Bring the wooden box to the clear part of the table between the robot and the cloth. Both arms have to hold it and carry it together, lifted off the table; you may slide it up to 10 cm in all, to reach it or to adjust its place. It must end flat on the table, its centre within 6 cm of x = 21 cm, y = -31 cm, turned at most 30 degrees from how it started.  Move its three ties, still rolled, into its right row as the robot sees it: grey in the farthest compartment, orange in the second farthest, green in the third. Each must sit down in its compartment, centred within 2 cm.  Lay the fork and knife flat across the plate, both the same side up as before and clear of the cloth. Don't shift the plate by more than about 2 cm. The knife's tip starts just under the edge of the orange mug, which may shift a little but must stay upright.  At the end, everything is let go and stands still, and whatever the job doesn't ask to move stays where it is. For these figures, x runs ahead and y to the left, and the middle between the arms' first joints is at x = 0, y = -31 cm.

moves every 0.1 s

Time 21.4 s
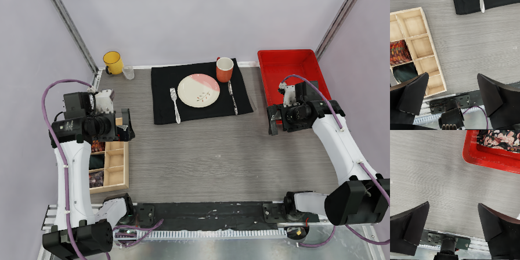C561 R578691357487587547597503522087 L433673345520579558598481492088

R485501497501496502500 L490507510498498501493
R469501494502492503500 L480515521497496503493
R447502490504486506494 L465524535495494505486
R428499488507482508494 L454528547496492508490
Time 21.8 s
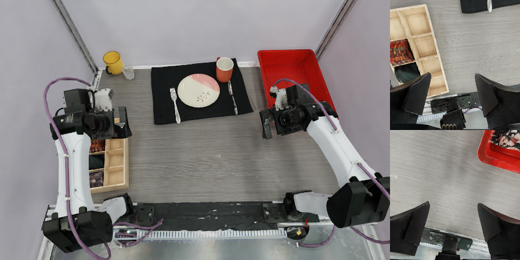C561 R572693355483588544596504529086 L430677347518582555598481496079

R419496489510480510492 L448530553497492509483
R416494490511481512500 L446527557499492511490
R415495492511481513493 L445519559502492512484
R415495492510482514500 L443517561502492513490
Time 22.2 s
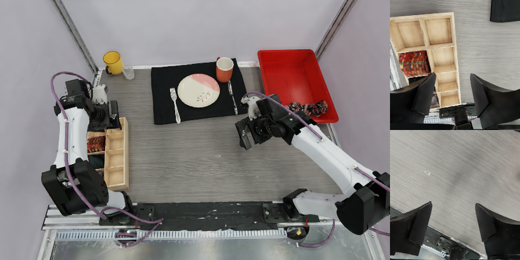C561 R544694347463583542583509555076 L415692362508589544599487508057

R413494493510482514493 L446522557502492512484
R412497494509482514500 L449529551501493512490
R411498494509481513494 L462533536502495509489
R410496493509481514500 L473533525504497507495
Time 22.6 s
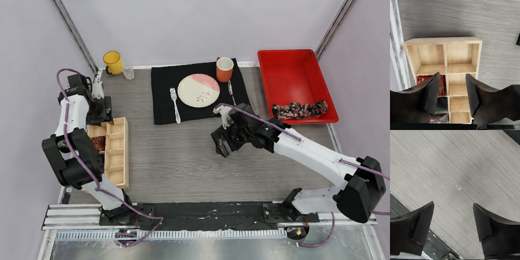C561 R520697342447577536568513572069 L403704374499592540599495515042

R408492493510480515494 L482518516506499506500
R405486494511479517500 L488508510506500505500
R401479496512479519493 L490500509505500504500
R398476495512477520500 L491498508504500503500
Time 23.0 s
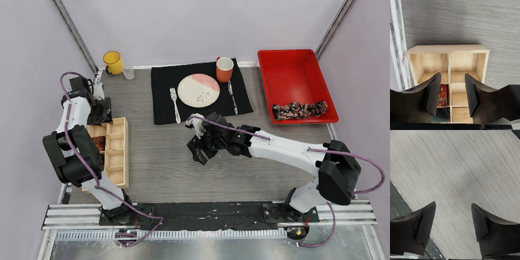C561 R496702337435571526551515585061 L401708376496591542599497515041

R398476493512476520493 L492499505503500502500
R399477490512475519500 L493499503502500502500
R401477488512474519494 L493499503
R401477486512474519500 L493499503
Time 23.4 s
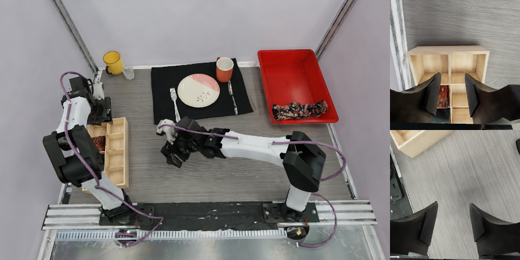C561 R469703333423562514529514595054 L401708377496590543599497515041

R402477484511473519493 L493499503
R403478482511473518495 L493499503
R405480481511472517493 L493499503
R407483480511472517500 L493500502
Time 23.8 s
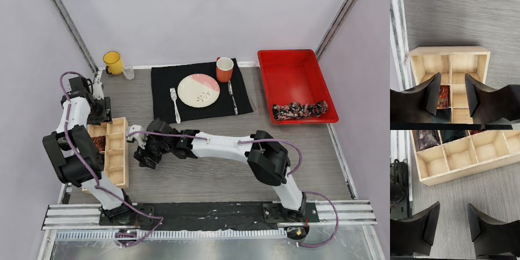C561 R442702330414552499505509599047 L401708377496590543599497515041

R417489481509477514494 L495500502
R428496482506483510500 L497500501
R444502485504489506495
R453505488502493503500
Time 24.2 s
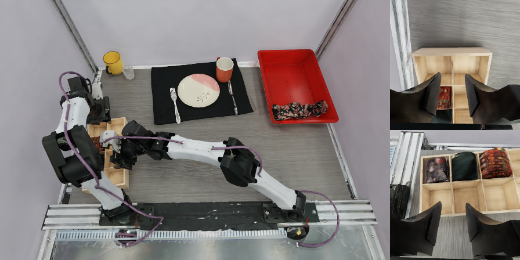C561 R419704327411544490490504599041 L400707377495590544599498515041

R471502489501495502500
R485497491501496501500
R497495491501496500500
R496487493502497502500
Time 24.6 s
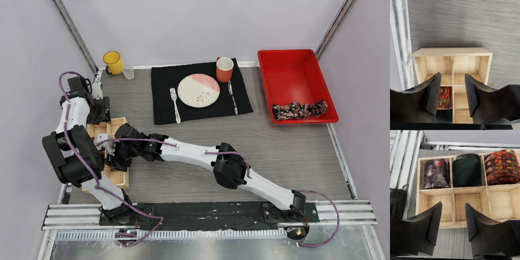C561 R416708326412546488489505599040 L399707377495590544599498515041

R494484493502497504500
R493485493502497505500
R494487493502497504500
R494487493502497504500
R494487493502497504500
R494487494502497505500
R494487493502497504500
R494487494502497504500
R494487494502497504500
R494487494502497504500
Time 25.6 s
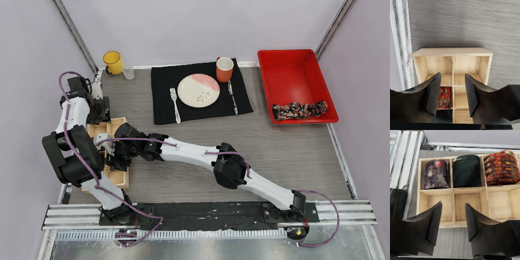C561 R416707326412546488489504599040 L399707377495590544599498515041

R494487494502497504500
R494488494501497504500
R495490494501498504500
R496494495501498503500
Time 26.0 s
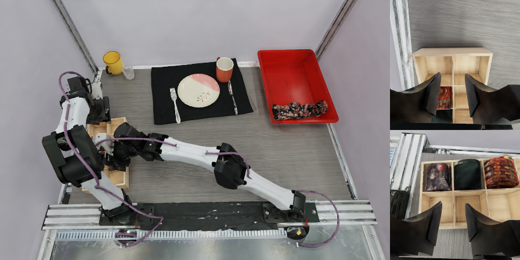C561 R415706326411545487487503599040 L399707377495590544599498515041

R496495496
R496495497
R496495496
R496495496
R496495496
R497495497
R496495497
R496495497 L500512500
R496495497 L499522499
R496495497 L499521499
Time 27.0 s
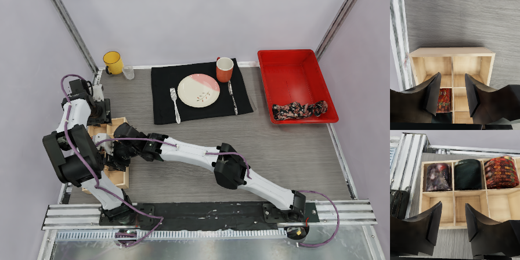C561 R415706325411545487487503599040 L400710377495590544599498515041

R496495497 L498520501
R497495497 L497514505
R497495498 L498513506503500501500
R498497499 L498510505
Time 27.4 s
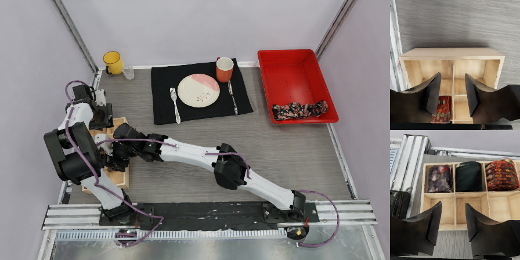C561 R414705325411543486486503599040 L400718376495590542599498516041

R499498500 L499508505
L499506505
L499507504
L500508503
